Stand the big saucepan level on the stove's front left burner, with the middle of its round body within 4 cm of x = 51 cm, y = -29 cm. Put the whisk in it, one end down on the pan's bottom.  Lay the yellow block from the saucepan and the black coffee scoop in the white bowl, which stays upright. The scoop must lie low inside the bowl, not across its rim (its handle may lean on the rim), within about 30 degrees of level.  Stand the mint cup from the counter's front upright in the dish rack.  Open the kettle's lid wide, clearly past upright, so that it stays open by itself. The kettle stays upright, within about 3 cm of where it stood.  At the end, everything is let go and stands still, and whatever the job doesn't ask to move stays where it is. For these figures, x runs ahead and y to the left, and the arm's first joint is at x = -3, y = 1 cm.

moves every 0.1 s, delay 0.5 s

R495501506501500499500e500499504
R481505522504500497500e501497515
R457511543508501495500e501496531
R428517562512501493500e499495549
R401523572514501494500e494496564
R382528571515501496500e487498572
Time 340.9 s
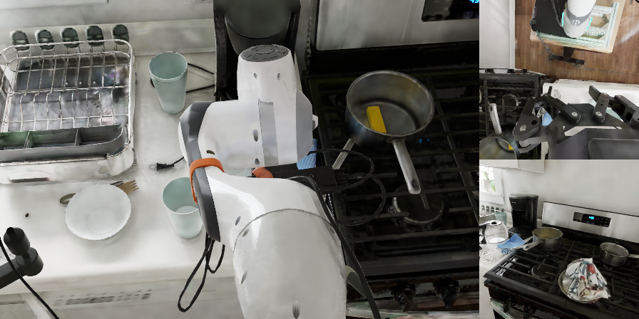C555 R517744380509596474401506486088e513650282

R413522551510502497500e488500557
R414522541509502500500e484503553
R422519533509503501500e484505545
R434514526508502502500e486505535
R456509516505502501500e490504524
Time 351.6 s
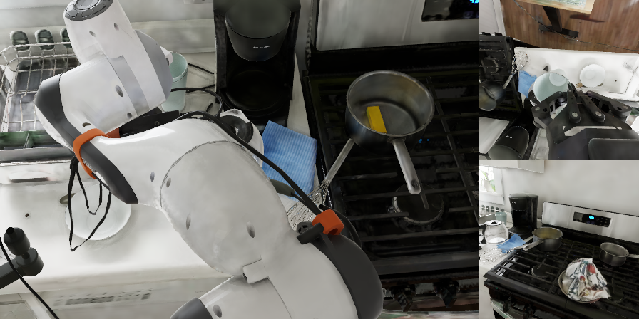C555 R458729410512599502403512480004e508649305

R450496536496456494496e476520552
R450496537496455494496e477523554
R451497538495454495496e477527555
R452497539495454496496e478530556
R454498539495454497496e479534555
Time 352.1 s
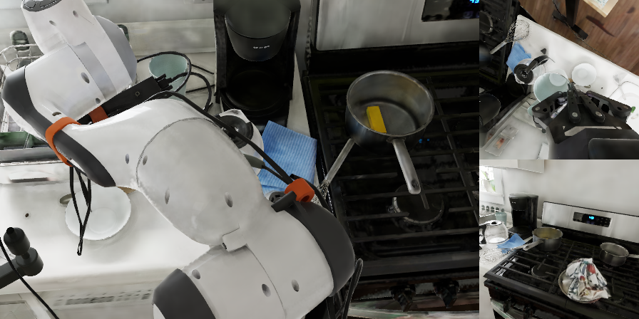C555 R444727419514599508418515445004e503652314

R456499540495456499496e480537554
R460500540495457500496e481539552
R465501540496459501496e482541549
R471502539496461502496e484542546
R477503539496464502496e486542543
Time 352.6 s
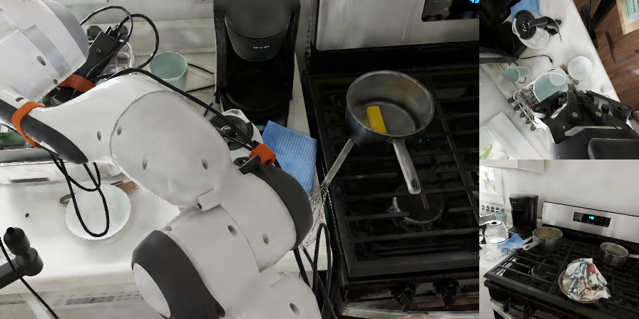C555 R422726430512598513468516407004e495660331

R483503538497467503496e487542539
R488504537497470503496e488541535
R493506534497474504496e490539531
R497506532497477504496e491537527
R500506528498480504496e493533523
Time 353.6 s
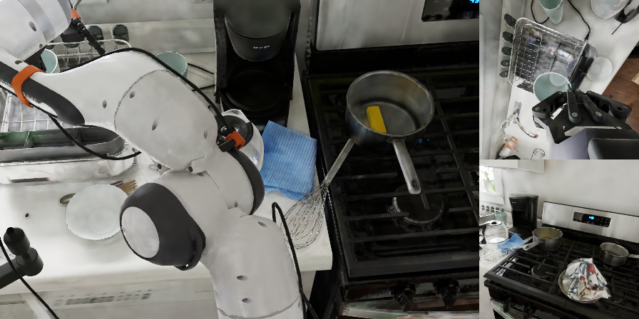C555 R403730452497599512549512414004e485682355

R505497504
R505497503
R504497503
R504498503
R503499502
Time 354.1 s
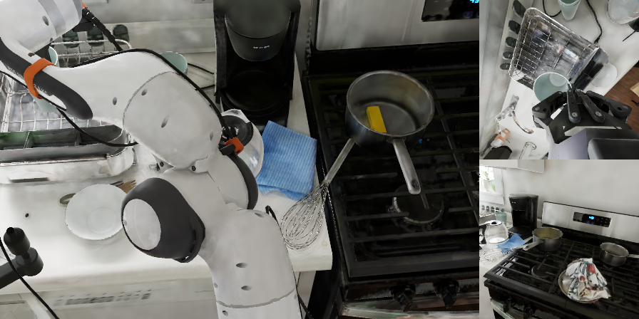C555 R403732456493599510557512419004e483688359

R501500502
hold
hold
hold
hold
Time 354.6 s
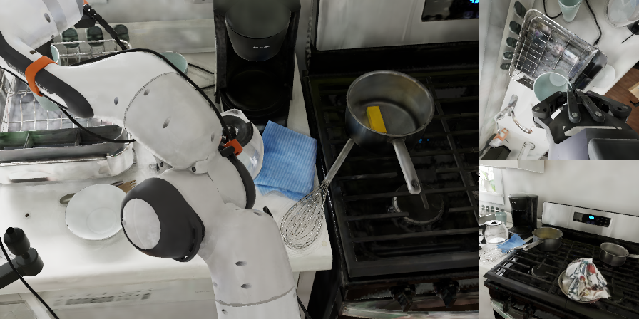C555 R405731457493599510558512419004e483689359

hold
hold
hold
hold
R502514501
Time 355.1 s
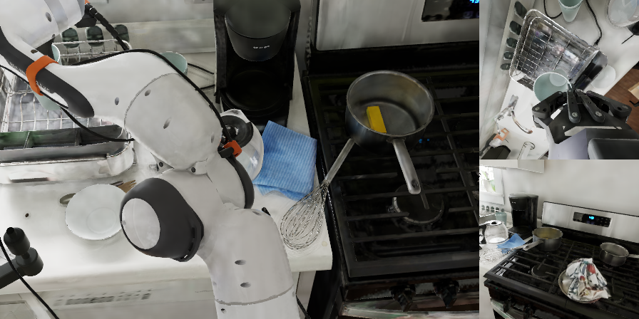C555 R404731457493599510558512419004e483690360

R503529502
R503543502
R503552503
R504540501
R503538498
R502537497
R502532496501503501496
R502527496501503501496
R503519497501503501496
R503513498502503501496
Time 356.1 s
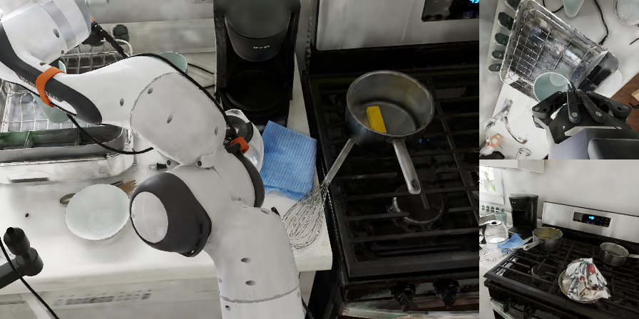C555 R405745458494599509560511421004e486690361

R503509498502503501496
R502506498501503501496
R503505497501503501496
R503504498501503501496
R503503498501503501496
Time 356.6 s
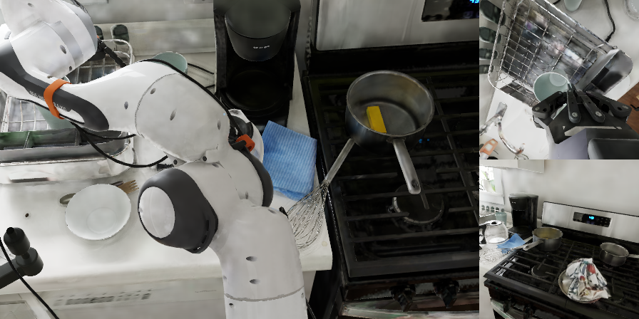C555 R405755458494599508560510421004e489690363

R503502498501503501496
R502502498501503501496
R502502498501503501496
R502502498501503501526
R503502497501502501526
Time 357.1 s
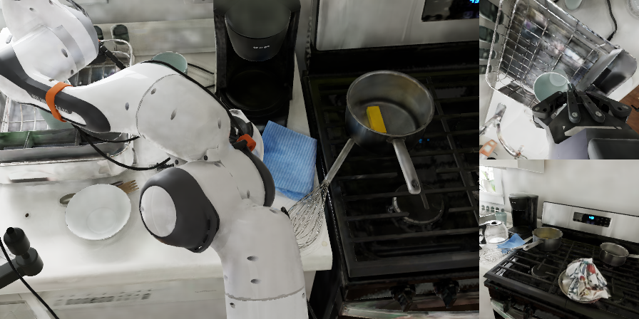C555 R405757458494599509560511421004e489690363

R504501496501501500525
R504501495500500499515
R503501495500500499506
R501501496
R499501498
hold
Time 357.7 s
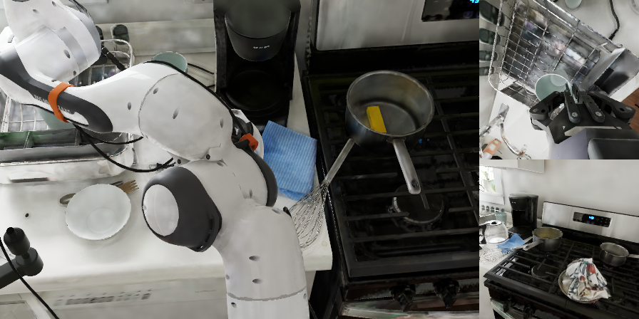C555 R405757459492599510558513419025e490689363

hold
R499500502
R499500502
R499500502
R500486500
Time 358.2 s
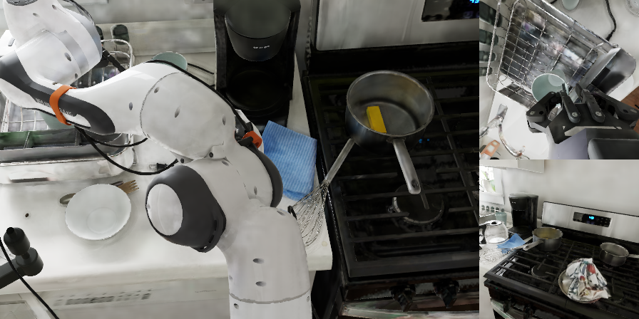C555 R405757457493599510558512419031e492687362

R501472499
R503454493
R506441487
R509451479
R511467475
R512484475497499499500
R512497476497499498500
R511501479497499498500
R508501482
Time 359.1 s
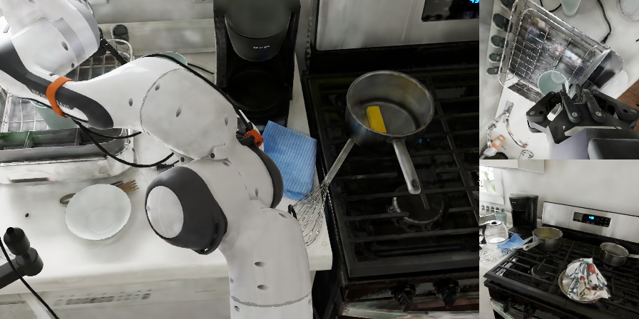C555 R406746457492599512557515419031e492684360

R506498484
R505497485
R505496486
R504496488
R503496490
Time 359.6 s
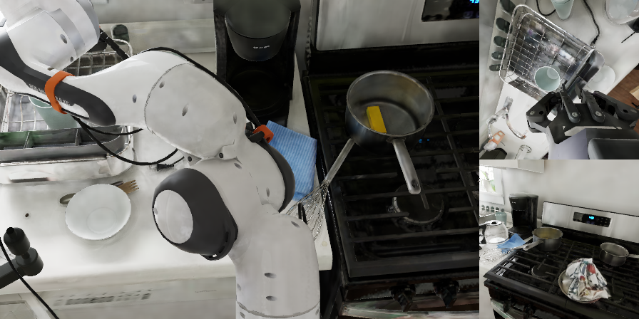C555 R409739450493599511558513419031e496677356

R501497493
R500497494
R499497496
R499497496
R499497497
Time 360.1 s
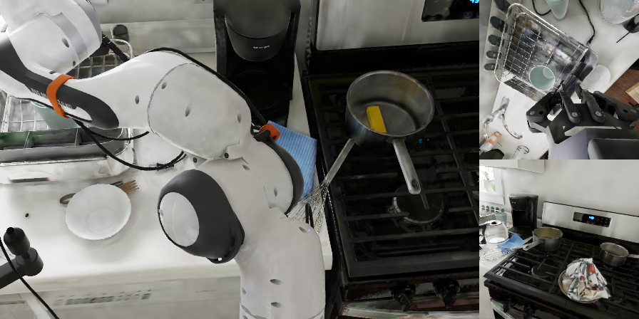C555 R411739447494599510558512419031e498674353

R500498498
hold
hold
hold
hold
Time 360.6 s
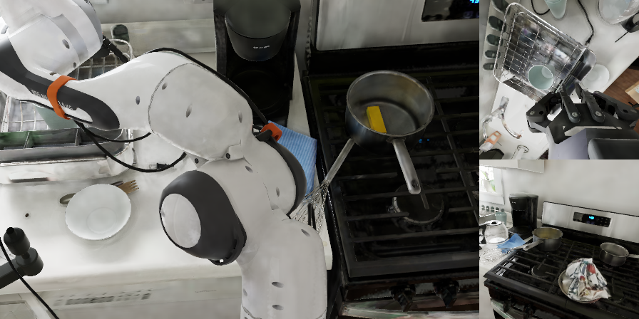C555 R411739446493599510558512419031e499673353

hold
R502502500500501500500e501500501
R511509497498505498500e506500501
R523519493496510496500e512500502
R539529489494515492500e519499503
R553537484494520488500e526499503
R564540478494524485500e532498503
R570541473495526484500e536498502
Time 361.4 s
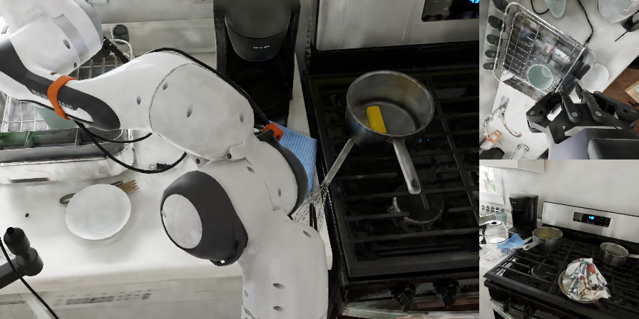C555 R411739445493599509557512419031e501673352

R572538470496528483500e539498500
R573534469498528483500e540499499
R570529469501527483500e539499497
R565522471503526484500e538499495
R559516474505523485500e534499494
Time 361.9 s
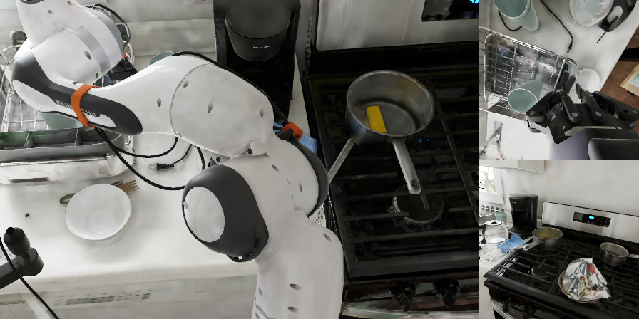C555 R429751439507600501535499406031e509672352

R550510479506520487500e529500494
R539504486506515489500e524501496
R526500493505510492500e516502498
R513496500504506496500e510503501
R505493505503503498500
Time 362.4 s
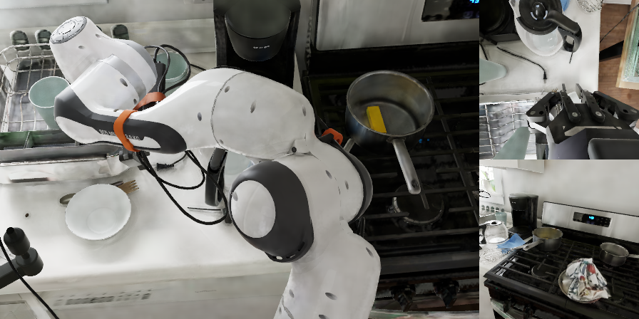C555 R456764426527596494500493400031e522670350

R501492509503501499500
R500491510
R500491511
R500491511
R500492509
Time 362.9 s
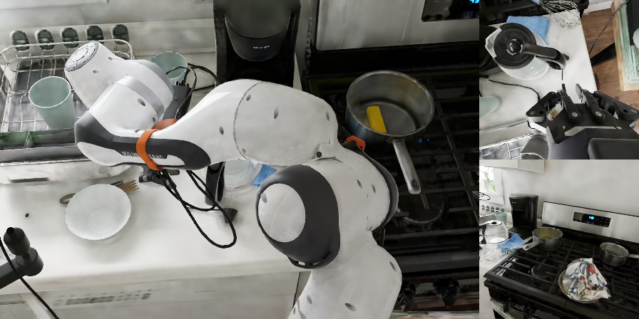C555 R466767419535593493486498401031e528669348

R499494507
R498497505
R498499503
hold
hold
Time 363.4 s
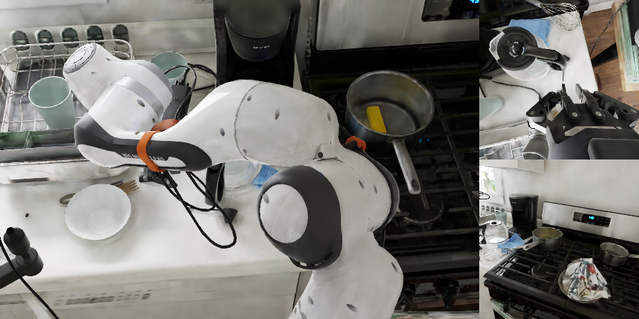C555 R466765420536593495486500401031e529669348

hold
hold
hold
hold
hold
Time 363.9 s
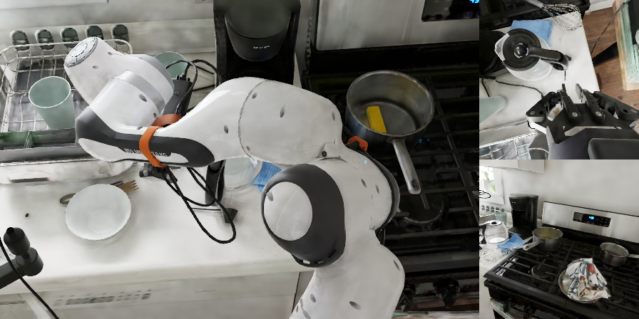C555 R466765422535594495486500401031e529670349

hold
R502500501
R502500501
R506514500
R510527499500501500500
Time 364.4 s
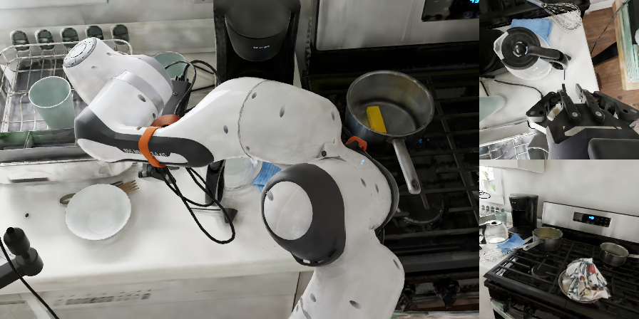C555 R466765421535594495486500401031e529670349

R514541498
R513550497500501503500
R511554496501500504500
R509551496501500505500
R506541495501500505500
R505534495500500505500
R503528496501500504500
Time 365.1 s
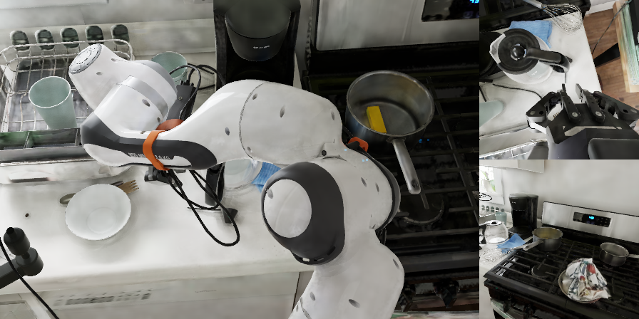C555 R469770422537593494485500401031e530671350

R502525496501500504500
R501522496501500504500
R500519496501500504500
R500517496501500504500
R500516496501500503500
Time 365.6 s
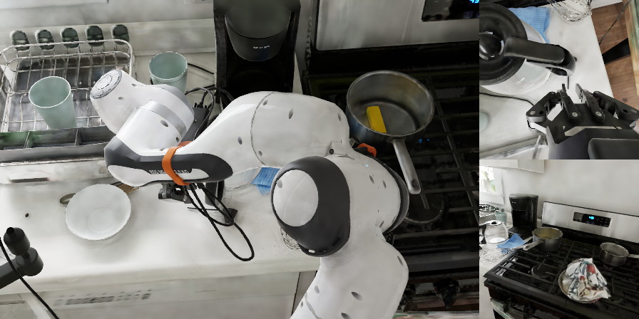C555 R474786422536593494484500401031e534675353

R500516495500500503500
R500516495500500503500
R498515496500499504500
R497512496501499504500
R496509496501499503500
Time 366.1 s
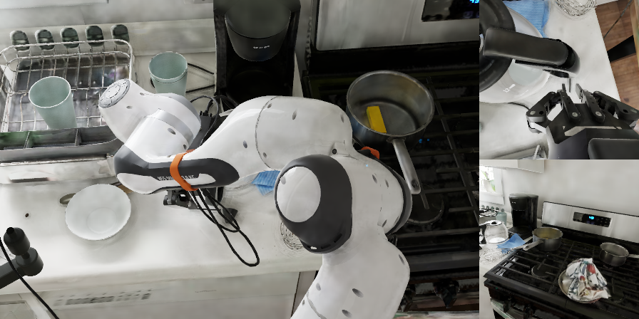C555 R476791422535594494484500401031e535677354

R496507496501499503500
R496506496501500503500
R496506496501500503500
R497505496
R499503497
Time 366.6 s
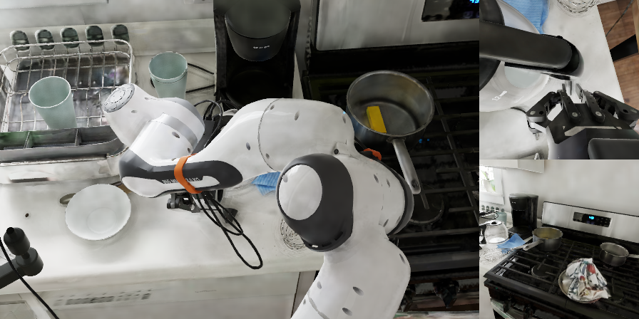C555 R477794421535594494484500401031e536678355

R500501498
R501500500
hold
R500498500
R499498500
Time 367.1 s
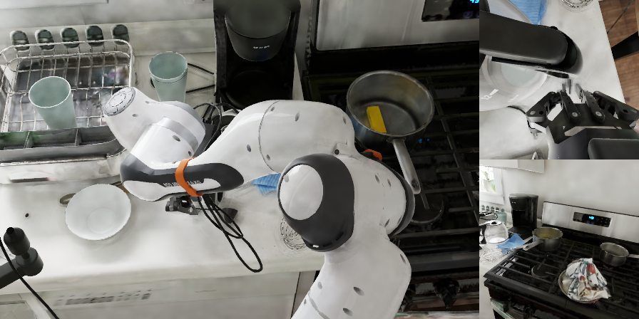C555 R475795420533594495484500401031e536678355

R499498500
R499498500
hold
hold
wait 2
R501500500
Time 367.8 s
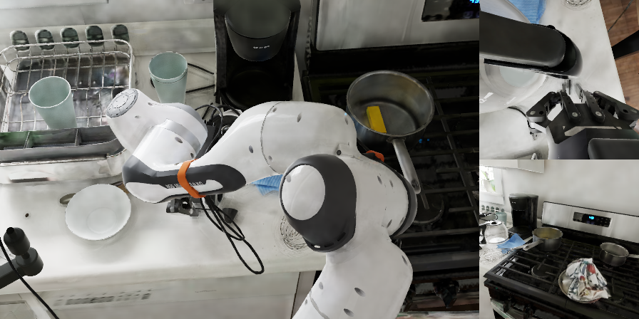C555 R476795420532595495484500401031e537678355

R501501500
R501502500
R501503500
R501504500
R501505500
R501505500
R501505500
R501505500
R501505500
R500504500
R499503500
R497502500
R497502500
R497501501
R498501501
R499500502
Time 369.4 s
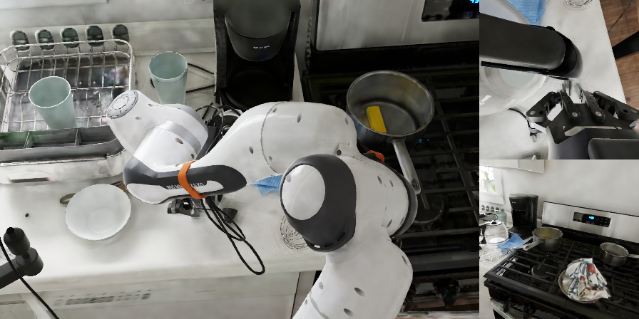C555 R476796420533594495484500401031e537678355

hold
hold
R499500502500500500470
R499500501500500500470
R500500501500500500472
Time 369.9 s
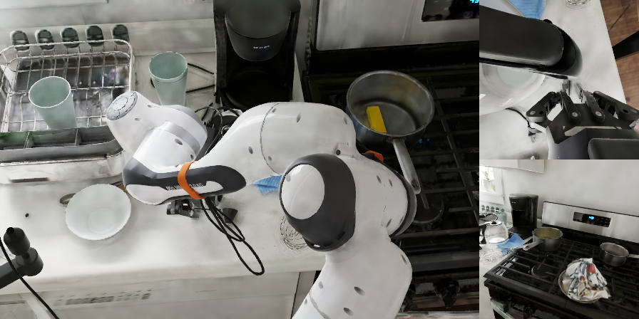C555 R476797420533594495484500401031e537679355

R501501500500500500483
R501501500500500500493
hold
hold
hold
hold
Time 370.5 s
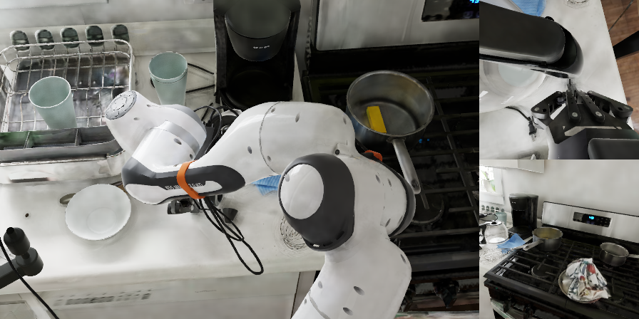C555 R475797420533594495484500401005e536679355

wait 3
R498498493
R496496486
R493492478
R490487470
R492471470
R496455474
R501437481500501500498
R506425485500500499498
R505420488501499504498
R502419490502498508498
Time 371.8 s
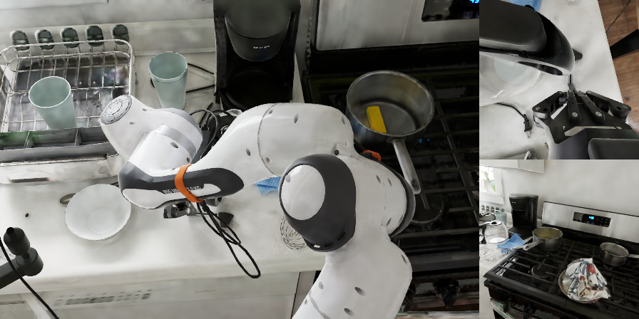C555 R472796416531595495485500401002e537677353

R500421491502498512498
R499424492502498514498
R502448491500498509498
R503470491499497505498
R504487490497497502498
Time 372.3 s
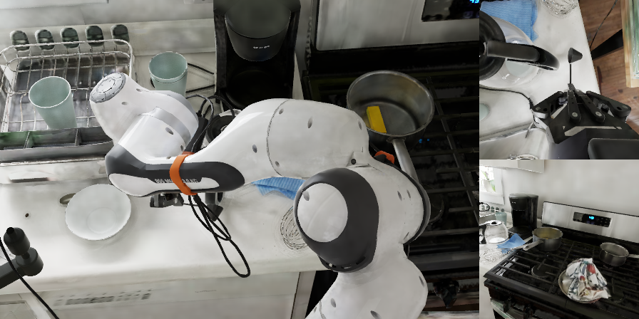C555 R467775413524597496482500402002e540671346

R503494489497497500498
R503494490497497500498
R503493492498497499498
R504493494
R504494496
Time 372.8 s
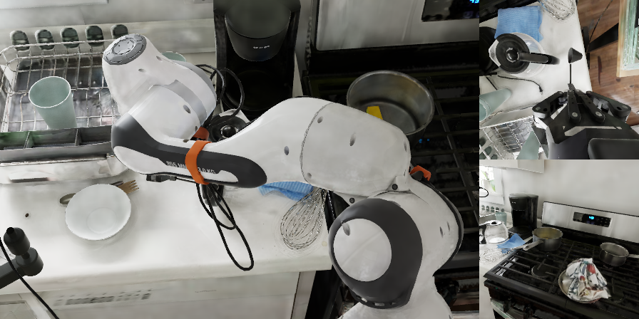C555 R466755414511599501482503402002e548667335

R503497498
R502499500
hold
hold
hold
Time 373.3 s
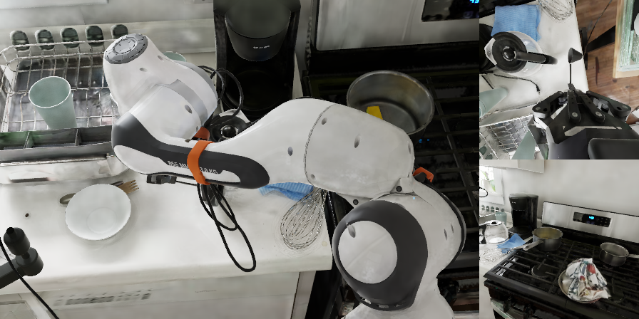C555 R466754411510599499484500401002e549667334

hold
hold
hold
hold
hold
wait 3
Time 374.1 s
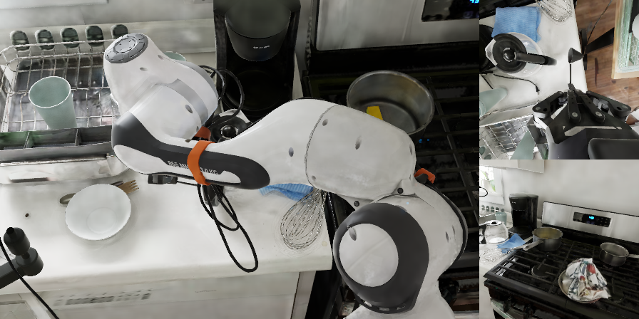C555 R467753411511599499485500401002e549667333

hold
R499500502500501501498e501501501
R497500502500504501498e501502502
R495499503501507502498e500502504
R491499504501511502498e499503506
R486499505502516503498e498504509
R482499507502520503498e497506512
R478499507502523503498e496507515
R475499508502526504498e496508517
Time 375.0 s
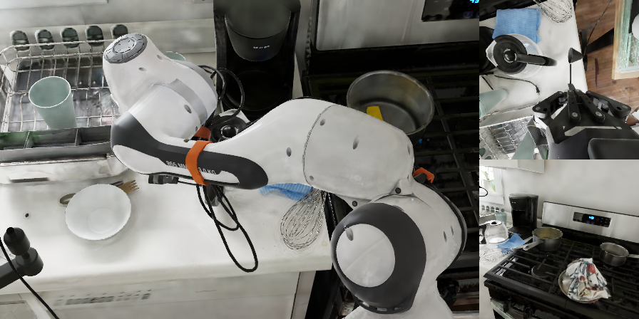C555 R467753411511599498484500401002e548666333

R473499508502529504498e496510519
R472500508502531505498e496511520
R471501508501533505498e496513521
R469502508501535506498e496514523
R468503508500536506498e496516525
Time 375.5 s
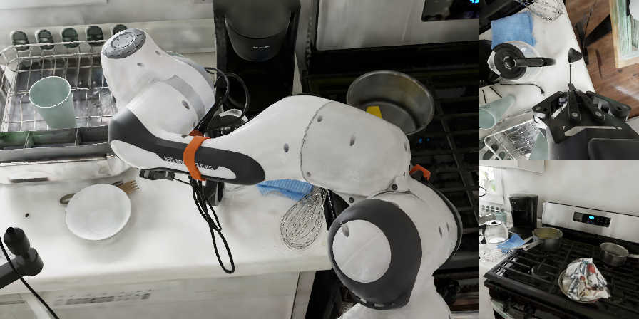C555 R464753413509600499464502407002e547667335

R467505508499537506498e495517526
R467506507499538506498e495518526
R467507507498538506498e494518526
R467509506498538505498e493518526
R468510506497537505498e492519526
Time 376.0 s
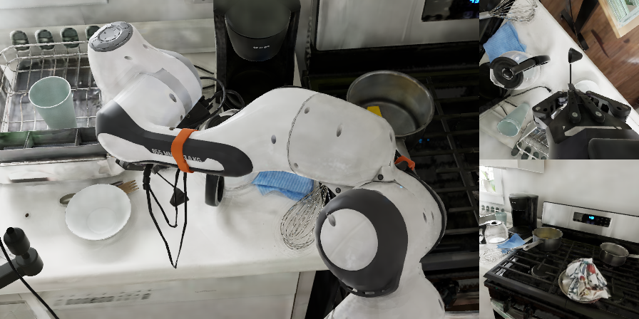C555 R456751417505600500428504430002e543668340

R469511505497536504498e492519525
R470512504497535504498e492519525
R471513503497533503498e492519524
R473514502496531503498e492518523
R475515502496528503498e492518522
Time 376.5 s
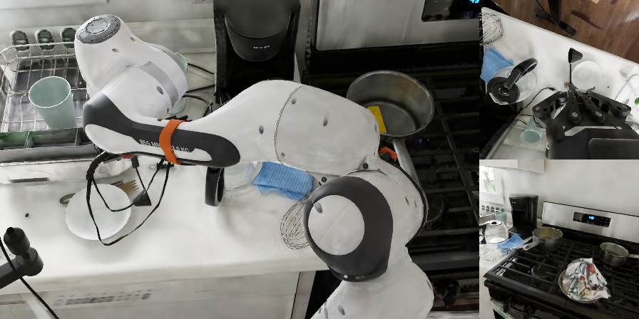C555 R446751420500600500405500470002e539670345

R477515502496525502498e493518520
R479516500497522502498e493517519
R481516499497519501498e494516518
R484516498497515501498e496515516
R487515498497511501498e497514515
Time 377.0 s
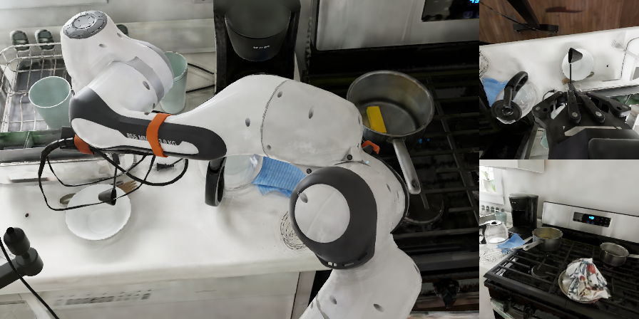C555 R438752422497600499400497509002e535673350

R490515498497507501498e499514513
R492515498498504501498
R493515497498502500498
R494515496
R494515496
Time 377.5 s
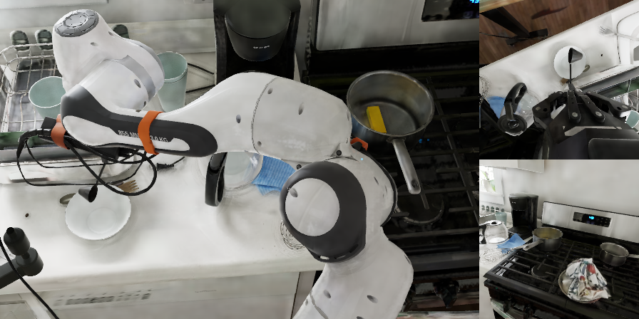C555 R433752423495600499405496530002e533674352

R494513496
R496510497
R498505498
hold
R502498500
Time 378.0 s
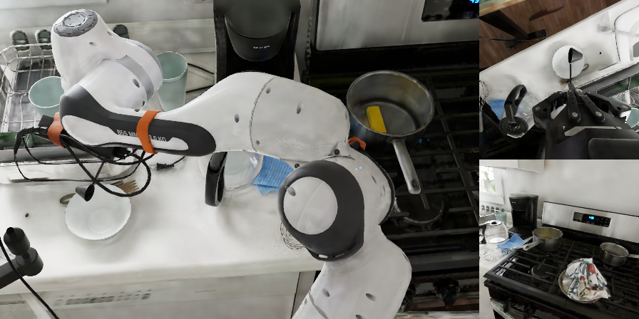C555 R433753423495600499405496532002e532675353

R503496500
R503496499
R503497499
R502497499
R502498499
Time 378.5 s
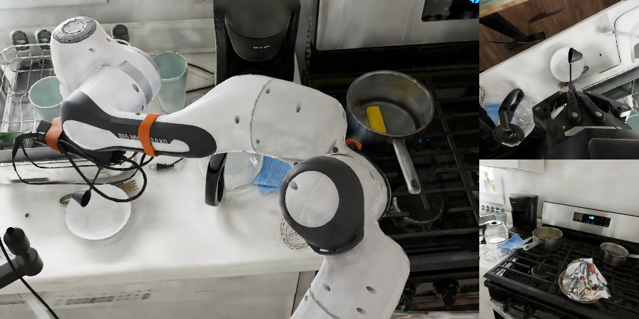C555 R431757422494600497406495533002e533678356

R502498499
R502499500
R502499500
R502499500
R502500500
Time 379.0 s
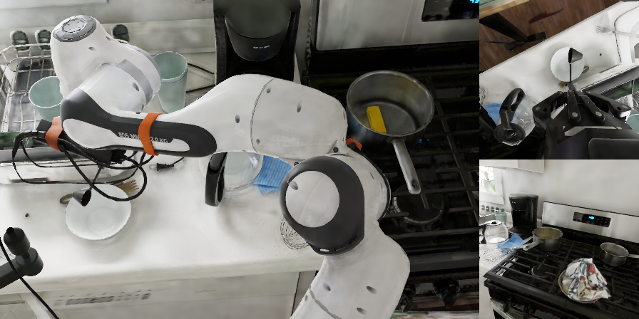C555 R431756422494600496406496533002e533678356

R502500500
hold
hold
hold
hold
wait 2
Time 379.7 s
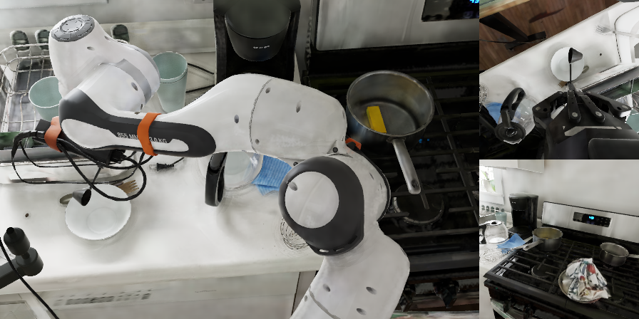C555 R431756422495600497406496533002e532677355

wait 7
R499515500
R499530500
R498531501
R496538502
R493541503
R491538502
R488543501502500501498
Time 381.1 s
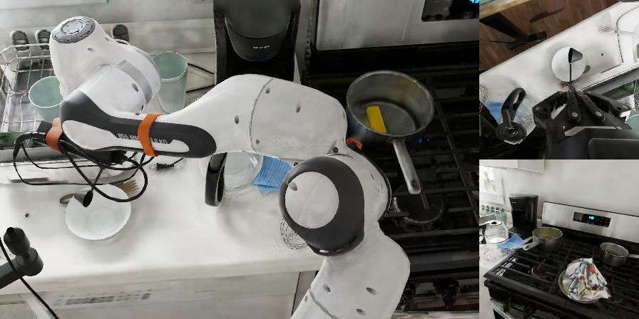C555 R432759422496600496406497533002e533678356

R487546500504500499498
R485537500504500500498
R484532498503500500498
R484525498503500500498
R485520499
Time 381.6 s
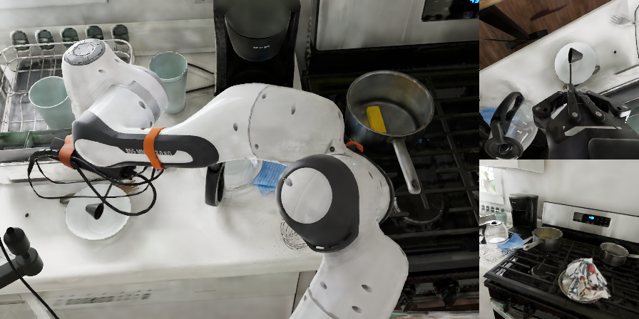C555 R435772422498600497406499533002e533679357

R484518499
R484515498
R484513498
R484512498
R484511497500500503498
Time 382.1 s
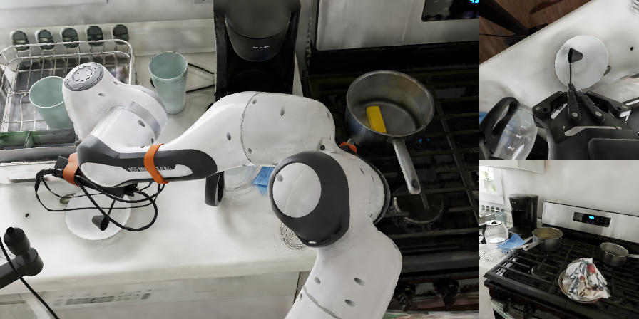C555 R435782423501600500406501533002e531681359

R483510497500500503498
R483509497500500503498
R483509497500500503516
R483509497500500503516
R485508497500500502514
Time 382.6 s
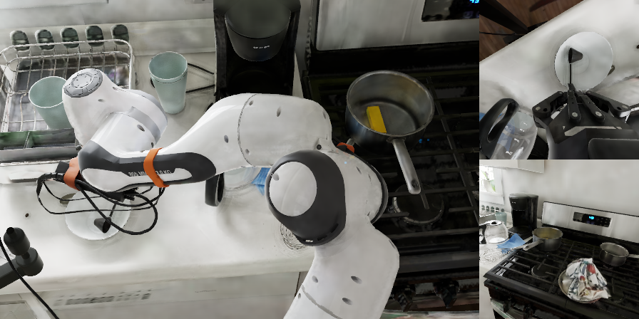C555 R436784423502600501406501533002e530682360

R489506498500500502505
R494503500
R499499502
R501497503
R502497503
